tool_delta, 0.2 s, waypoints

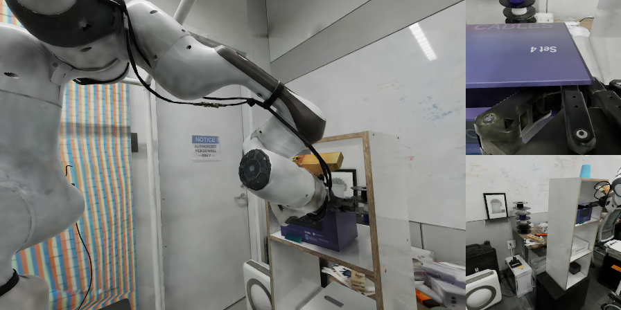R 282 144 511, 73 38 58, 62 1 -78, 5. Camera 254, 0 -4 100, 100 6 0

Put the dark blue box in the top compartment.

R500503510500500500495
